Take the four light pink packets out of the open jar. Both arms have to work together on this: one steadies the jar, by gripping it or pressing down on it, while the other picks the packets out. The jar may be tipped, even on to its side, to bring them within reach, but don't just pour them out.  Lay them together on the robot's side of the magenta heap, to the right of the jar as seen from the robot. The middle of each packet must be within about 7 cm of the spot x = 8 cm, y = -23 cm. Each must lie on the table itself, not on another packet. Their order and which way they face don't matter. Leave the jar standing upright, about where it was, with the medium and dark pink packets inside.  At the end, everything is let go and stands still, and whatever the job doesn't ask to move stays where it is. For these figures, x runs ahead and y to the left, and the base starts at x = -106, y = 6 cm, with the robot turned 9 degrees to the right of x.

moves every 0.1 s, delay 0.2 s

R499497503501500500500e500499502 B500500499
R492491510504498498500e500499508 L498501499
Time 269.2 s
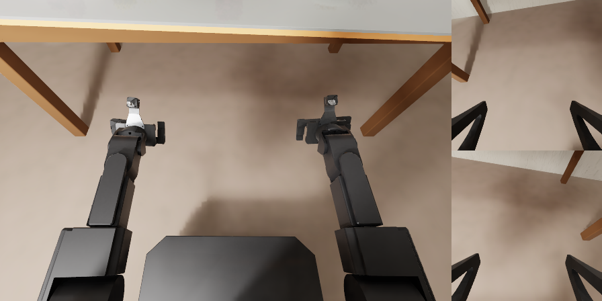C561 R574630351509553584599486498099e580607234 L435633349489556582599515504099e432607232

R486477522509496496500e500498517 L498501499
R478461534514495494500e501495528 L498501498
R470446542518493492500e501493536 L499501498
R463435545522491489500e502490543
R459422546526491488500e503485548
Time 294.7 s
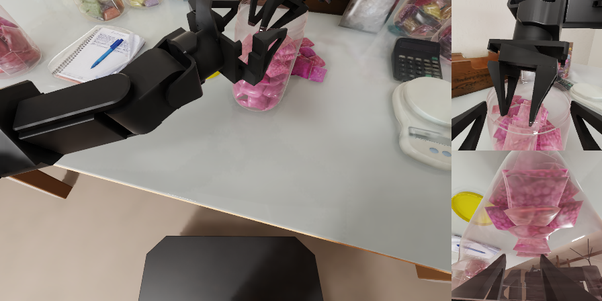C561 R514552339456589488533503405039e594499304 L515544334576490564565500424098e404556291

R491510489498496499500
R491509488497496499500
R491509488497496499500
R492510488498496499500
R492510489498496499500
R491509488497496499500
R493509490498497498500
R500503497
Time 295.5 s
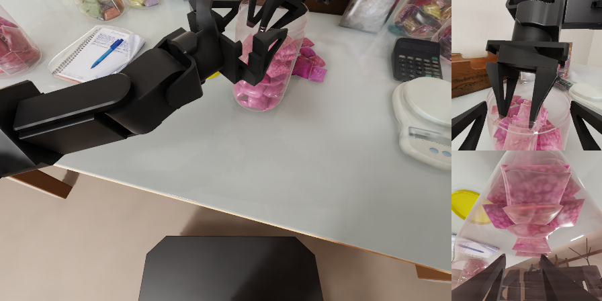C561 R512553337456589486535502406040e594499304 L515544334576490564564500423098e404556291

R502498500 L499500502
R502497501
R502497501
R502498501
R501498501
R500498500
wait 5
R505489502
R510479504
R507481507
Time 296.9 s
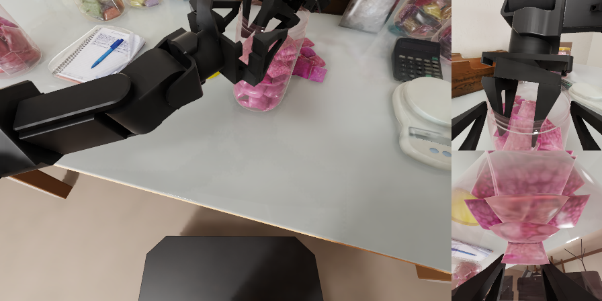C561 R511555335459590484537500407040e592499305 L515544334576490564564500423098e404556291

R506490510501503501500
R505499507
R504500507
R504500507
R504500507
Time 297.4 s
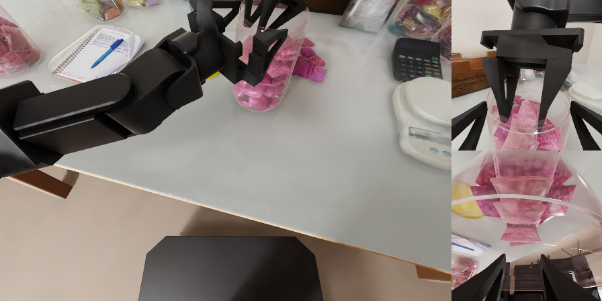C561 R512550334459590483540501408040e592496304 L515544334576490564564500423098e404556291

R504500506
R502500504
hold
hold
hold
hold
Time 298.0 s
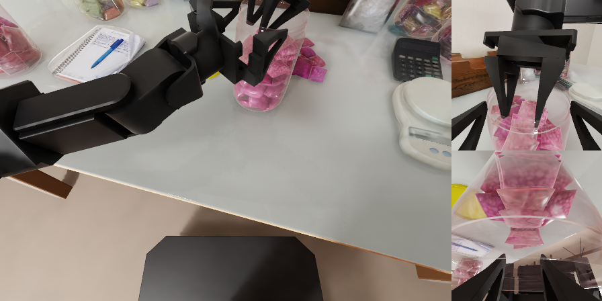C561 R513550336458589484537501407040e592497304 L515544334576490564564500423098e404556291

R498503498498496503500
R497506496497494505500
R496509498497495505500
R497504499499496503500
R496502501
R496504500500499501500
R494506497
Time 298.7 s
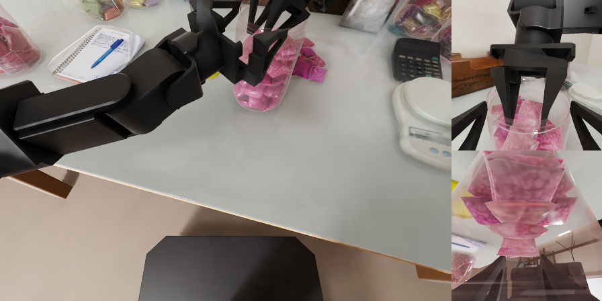C561 R514553334454586476543498410040e593501305 L515544334576490564564500423098e404556291

R495505498
R496504498
R497503498
R497503498
R497503498
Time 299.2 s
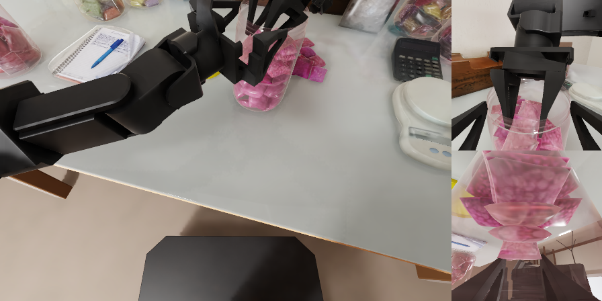C561 R513554334453585476543499410040e593503305 L515544334576490564564500423098e404556291

R497503498
R497502497
R497500498
R499499499
hold
hold
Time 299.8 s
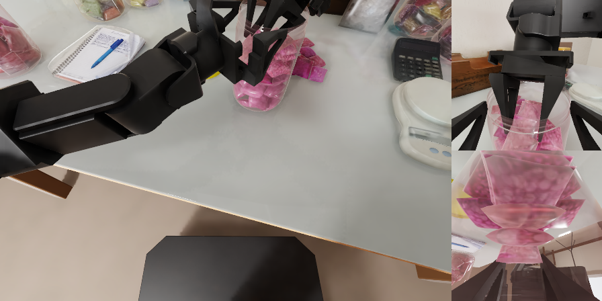C561 R512555334453585476544499410039e592503306 L515544334576490564564500423098e404556291

hold
R497500499
R494501498
R494501498
R495504496
R494507495
R494506495
R495505494
R495505494
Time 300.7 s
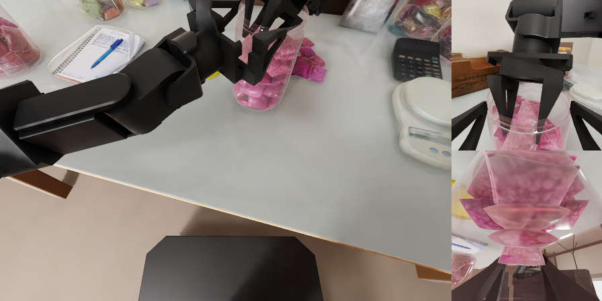C561 R512555335454586478543500410039e592503306 L515544334576490564565500424098e404556291

R495505494
R495505494
R495505494
R495505494
R495505494
R495505494
R495505494
R495505494
R495505494
R495505494
R495506494
R498503496500500497500
R502501498502500492500
R503498500504500491500
R504495500504500492500
R506493501504500494500
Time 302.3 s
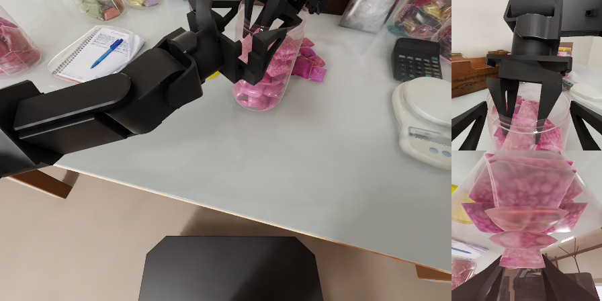C561 R512556335459589480542499409039e591502306 L515544334576490564565500424098e404556291

R503495499502500497500
R500496498
R500498497
R500498497
R500498497
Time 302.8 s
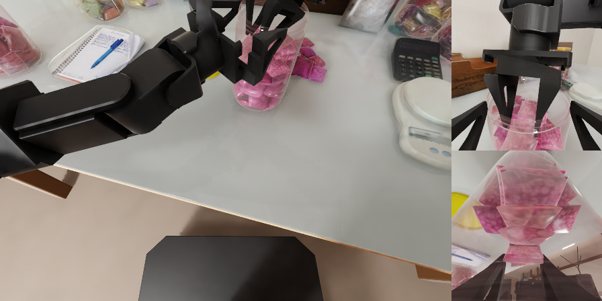C561 R513555336465592485541500409039e590498306 L515544334576490564565500424097e404556291

R501498498
R501497498
R500498499
hold
hold
hold
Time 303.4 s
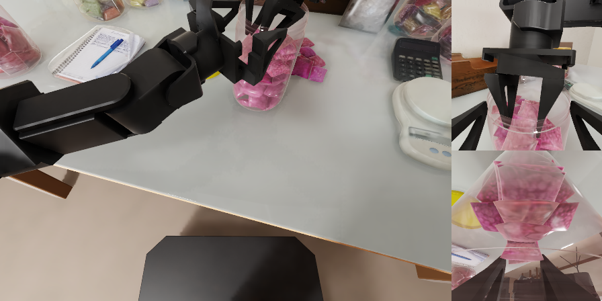C561 R513555335465592484542500409039e590497305 L515544334576490564565500424097e404556291

R500502500
R499504499
R498506498
R497506497499501501500
R497508498
R498510498
R499508499
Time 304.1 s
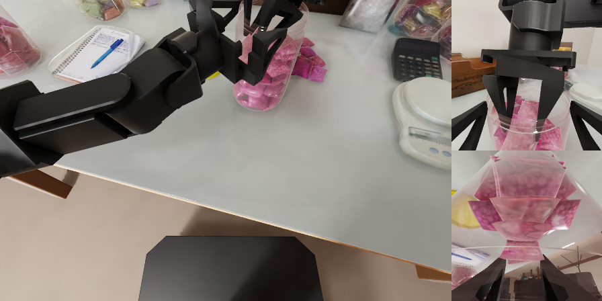C561 R512555335465592484540500409039e590497305 L515544334576490564565500424097e404556291

R500505499
R500503499
R499503499
R499503499
R499503499
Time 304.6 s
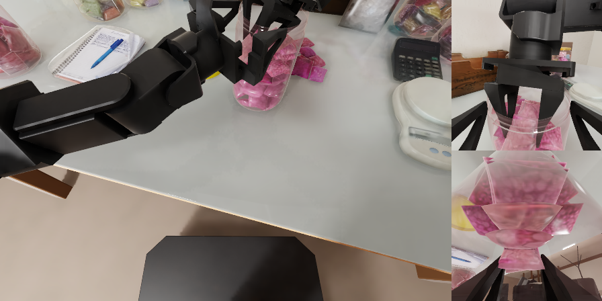C561 R512557335465592484540499408039e590499306 L515544334576490564565500424097e404556291

R500503499
R500503499
R500503499
hold
hold
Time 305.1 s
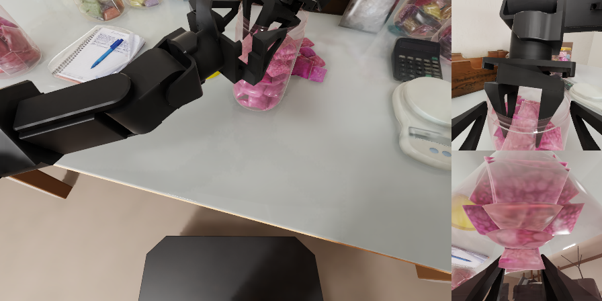C561 R512557335464592484540500408039e590499306 L515544334576490564565500424097e404556291

hold
R500503499
R499505499
R499505499
R500505499
R500505498
R500505498
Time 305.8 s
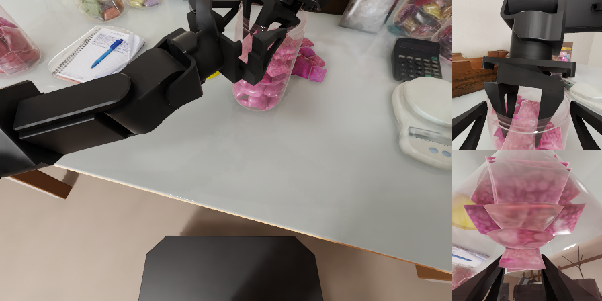C561 R512557335464592485540501408039e590499306 L515544334576490564565500424097e404556291

R500505498
R500505498
R500505498
R500505498
R500505498
R500505498
R500505498
R500505498
R500505498
R500505498499500498500
R501505498500500497500
R501504498
R500504497
R500504497
R500504497
R500503497
R500503497
R500504497
R500504497
R500503497
R500504497
R500503497
R500503497
R500504497
R500503497499499499484
R500503497499499499484
R500504498499499498490
